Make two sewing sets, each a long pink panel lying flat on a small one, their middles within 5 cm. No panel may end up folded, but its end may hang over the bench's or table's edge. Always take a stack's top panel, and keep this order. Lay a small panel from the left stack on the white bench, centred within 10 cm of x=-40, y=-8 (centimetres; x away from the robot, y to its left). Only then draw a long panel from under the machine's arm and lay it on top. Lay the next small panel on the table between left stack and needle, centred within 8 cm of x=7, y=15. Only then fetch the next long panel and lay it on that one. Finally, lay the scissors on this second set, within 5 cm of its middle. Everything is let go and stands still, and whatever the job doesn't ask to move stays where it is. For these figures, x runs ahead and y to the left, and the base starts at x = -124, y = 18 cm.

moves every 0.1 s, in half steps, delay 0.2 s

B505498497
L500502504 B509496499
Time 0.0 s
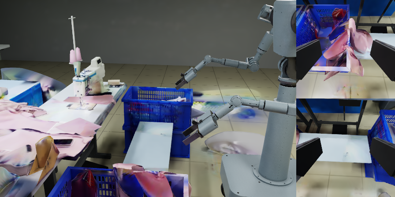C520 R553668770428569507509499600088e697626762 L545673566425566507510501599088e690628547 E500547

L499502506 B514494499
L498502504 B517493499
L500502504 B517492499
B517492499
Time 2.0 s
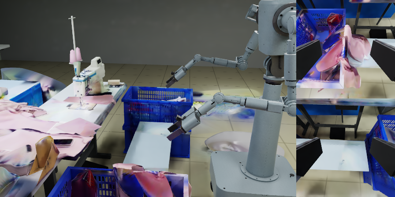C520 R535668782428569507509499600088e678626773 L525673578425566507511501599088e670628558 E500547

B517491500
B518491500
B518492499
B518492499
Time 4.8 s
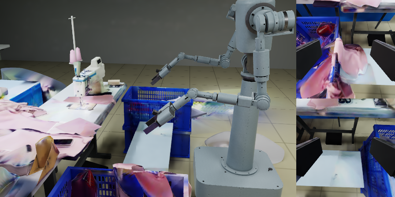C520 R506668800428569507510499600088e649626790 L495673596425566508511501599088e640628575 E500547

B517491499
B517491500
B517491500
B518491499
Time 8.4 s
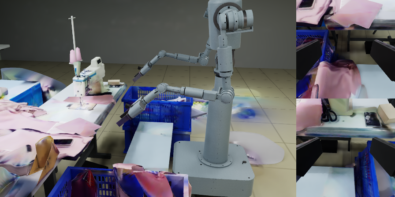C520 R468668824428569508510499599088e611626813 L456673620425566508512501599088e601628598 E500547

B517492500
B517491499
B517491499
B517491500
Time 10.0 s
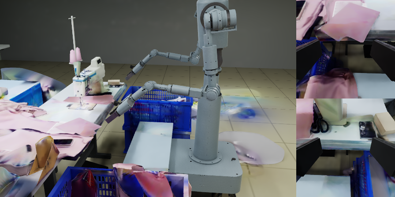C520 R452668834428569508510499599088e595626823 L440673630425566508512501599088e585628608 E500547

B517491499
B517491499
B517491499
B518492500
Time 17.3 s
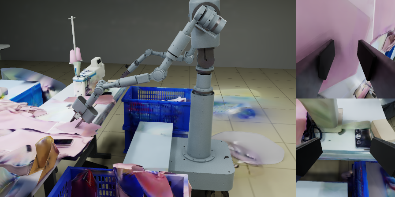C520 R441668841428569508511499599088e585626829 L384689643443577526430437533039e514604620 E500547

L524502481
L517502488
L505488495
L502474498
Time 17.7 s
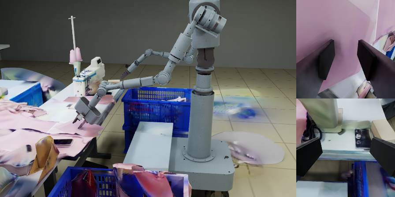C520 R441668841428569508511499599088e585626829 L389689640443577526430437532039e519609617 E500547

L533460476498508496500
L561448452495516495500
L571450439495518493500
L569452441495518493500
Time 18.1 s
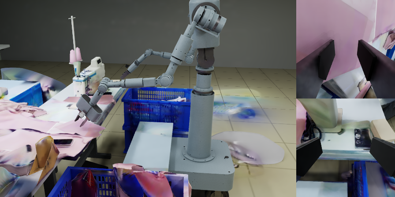C520 R442668841428569508511499599088e585626829 L396682635447580528430440538039e525611611 E500547

L571448441495518493500
L569446443495518493500
L569448441493518495500
L571446441493518495500
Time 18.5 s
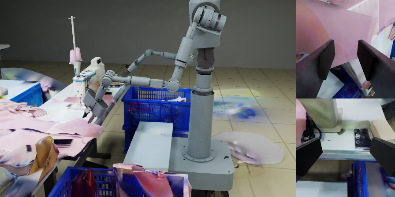C520 R442668841428569508511499599088e585626829 L410673625456584532432445549039e532613599 E500547

L542472463498510496500
L507494489
hold
hold
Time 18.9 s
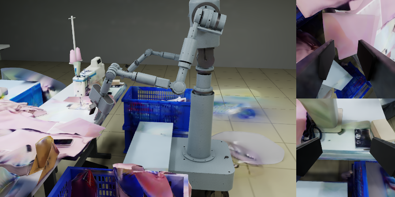C520 R441668841428569508510499599088e585626829 L421664614461586533435449557039e538611588 E500547

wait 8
L502512500
L502524498
L502530498
L502530500
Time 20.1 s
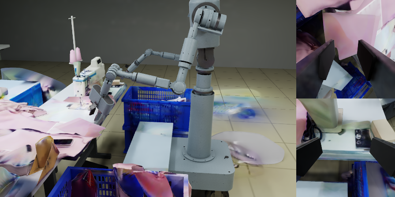C520 R441668841428569508510499599088e585626829 L421665614461586533435449557039e538611588 E500547

L504528500
L504528500
L504528500500498500500
L502516500
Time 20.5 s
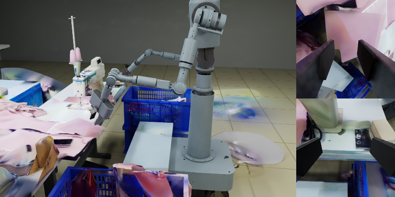C520 R441668841428569508510499599088e585626829 L422672614461586533435449557039e539612589 E500547

L502518500
L502524498
L502528498
L502528500
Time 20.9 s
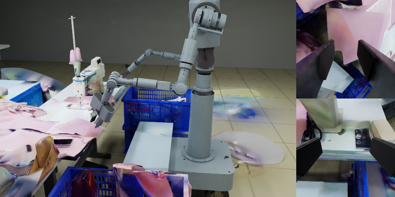C520 R441668841428569508510499599088e585626829 L422676614461586533435449556039e540613590 E500547

L502528500
L504528500500498498500
L504526500
L502518500
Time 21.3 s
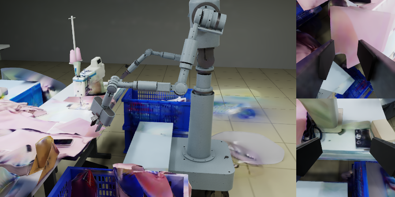C520 R441668841428569508510499599088e585626829 L422682613461586533434449556039e540613591 E500547

L500516500
L500518500
L502518500
L502516500
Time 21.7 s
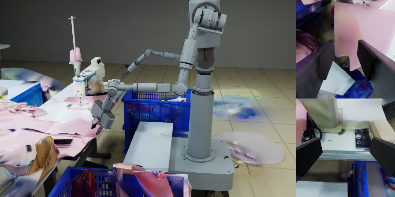C520 R441668841428569508510499599088e585626829 L423687613461586532434450555039e540614592 E500547

L500514500
L500512500
L500510500
L500510500
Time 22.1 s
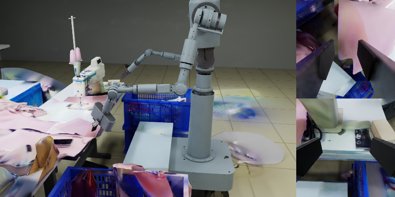C520 R441668841428569508510499599088e585626829 L423690613462587532433450555039e540614592 E500547

L500510500
L502508500
L500508500
L500508500
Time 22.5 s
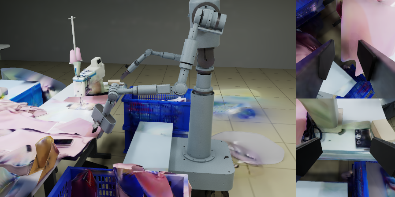C520 R441668841428569508510499599088e585626829 L423692613462587532433450556039e540614593 E500547

L502508500
L500508500
L500508500
L500506500
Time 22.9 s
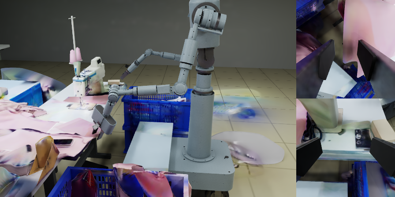C520 R441668841428569508510499599088e585626829 L423694612462587532433450555039e540614593 E500547

L500506500
L500508500
L500508500
L500504500
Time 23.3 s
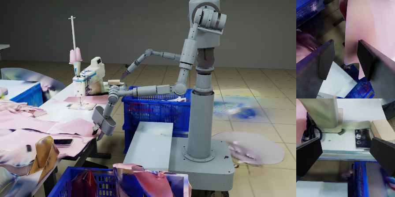C520 R441668841428569508510499599088e585626829 L423695612462587532433450555039e540614593 E500547

hold
hold
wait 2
L500502500500500500460
L500500500500500500460
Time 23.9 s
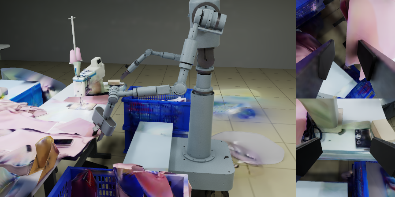C520 R441668841428569508510499599088e585626829 L423696612462587532433450555039e540614593 E500547

L500500502500500500478
L500500500500500500490
L500500500500500500491
L500500500498498500491
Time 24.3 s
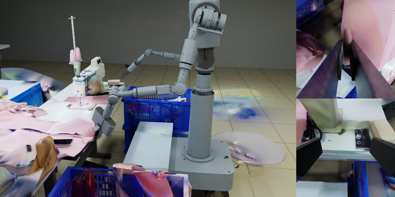C520 R441668841428569508510499599088e585626829 L423696613462587532433450556010e540614593 E500547

L509486495
L521472489
L534448480
L545430470
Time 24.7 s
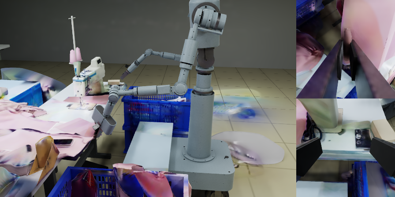C520 R441668841428569508511499599088e585626829 L424694614461586532434450556010e542615593 E500547

L543424471498502498491
L541420473495504495491
L534418478493504493491
L532414478491504493491
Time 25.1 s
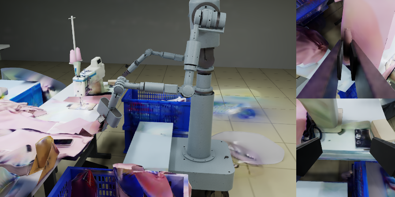C520 R441668841428569508511499599088e585626829 L434677608464588531433452557010e549615586 E500547

L530414478491504495491
L530412478491506495491
L522430483493504495491
L516444486496502497491
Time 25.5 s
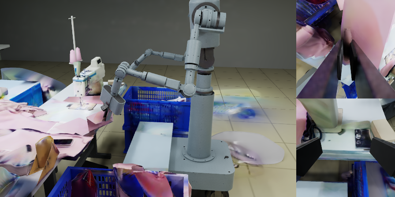C520 R441668841428569508511499599088e585626829 L441662604470591528433459562010e549611580 E500547

L507470493
L500492496
hold
hold
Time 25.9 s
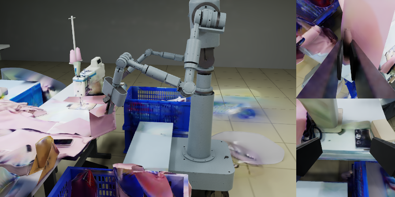C520 R441668841428569508511499599088e585626829 L445652602473593526434462565010e548609576 E500547

hold
hold
hold
hold
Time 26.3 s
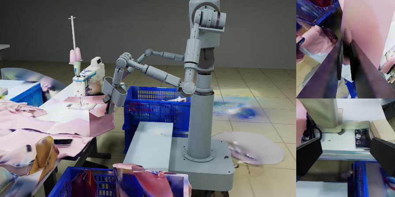C520 R441668841428569508511499599088e585626829 L445652602473593526434462565010e548609576 E500547

hold
hold
hold
hold
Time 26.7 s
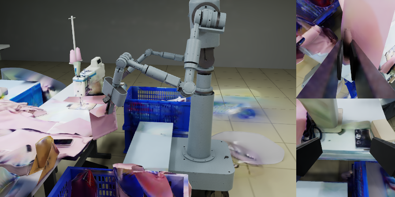C520 R441668841428569508511499599088e585626829 L445652602473593526433462564010e548609576 E500547

hold
hold
hold
hold
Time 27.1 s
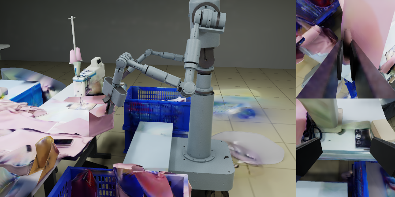C520 R441668841428569508511499599088e585626829 L445652602473593526433462564010e548609576 E500547

hold
hold
hold
hold
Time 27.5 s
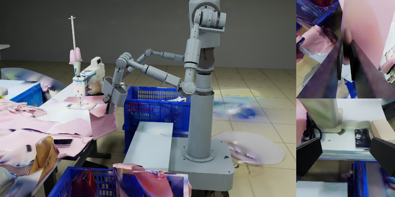C520 R441668841428569508511499599088e585626829 L445652602473593526433462564010e548609576 E500547

hold
hold
hold
hold
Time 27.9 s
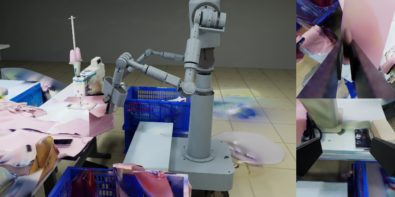C520 R441668841428569508511499599088e585626829 L445652602473593526433462564010e548609576 E500547

hold
hold
hold
hold
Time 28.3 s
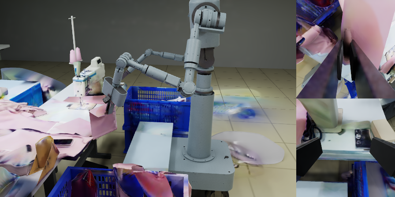C520 R441668841428569508511499599088e585626829 L445652602473593526433462564010e548609576 E500547

hold
hold
hold
hold
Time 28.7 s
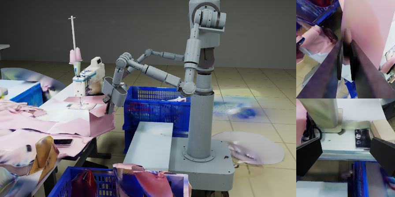C520 R441668841428569508511499599088e585626829 L445652602473593526433462564010e548609576 E500547

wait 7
L517520524498504500491e515512510
L564566583498516498491e554538532
L620604645500528498491e599560554
L650602673504530500491e627560567
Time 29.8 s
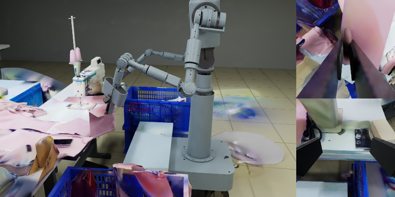C520 R441668841428569508511499599088e585626829 L446655605472593525435463567010e552610577 E500547

L649574665508526501491e627548565
L604538610508516501491e590526545
L544512543504506501491e541510519
L509502509
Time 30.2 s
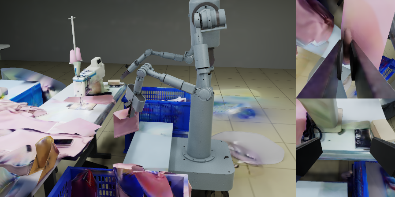C520 R441668841428569508511499599088e585626829 L477674641479592534450460577010e573621589 E500547

hold
hold
hold
hold
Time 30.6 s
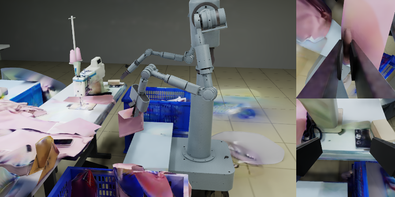C520 R441668841428569508511499599088e585626829 L478674641478591535451459577010e577622591 E500547

hold
hold
L499510506e497502506
L499536524502500498491e497510525
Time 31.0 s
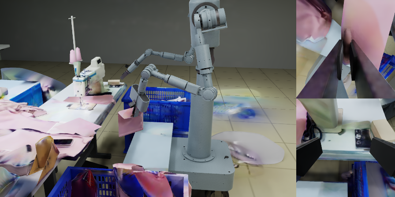C520 R441668841428569508511499599088e585626829 L478674641478591535451459577010e577622593 E500547

L500568552503502494491e496516549
L506598584503504494491e494522571
L516616613503506494491e499522589
L527624642503512494491e497522605
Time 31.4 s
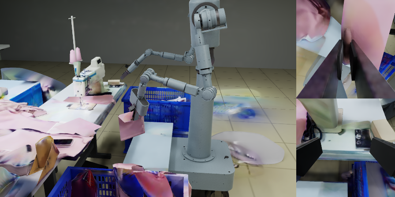C520 R441668841428569508510499599088e585626829 L478684648480591535451460577010e577624599 E500547

L541624672503518496491e492516618
L551612689504522498491e492510620
L565596706504528498491e489502624
L570570715504532503491e489494624
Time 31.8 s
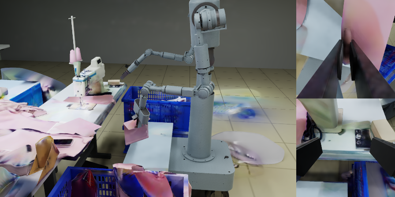C520 R441668841428569508510499599088e585626829 L486714685488591539459460582010e576628624 E500547

L573546707505532505491e492486614
L571528687505532507491e490482600
L559510658507528507491e490480582
L546502617505522505491e493484561
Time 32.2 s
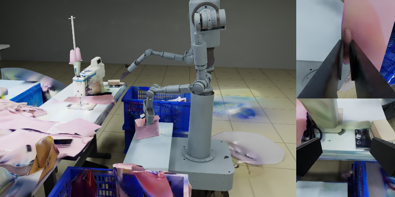C520 R441668841428569508510499599088e585626829 L499726722494590543478457587009e574627644 E500547

L524498570502512504491e494488537
L509498525e499496512
L501498506
hold
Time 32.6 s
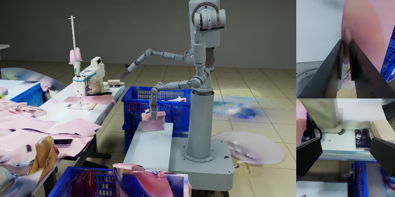C520 R441668841428569508510499599088e585626829 L506726744497588547492453588009e573624656 E500547

hold
hold
hold
hold
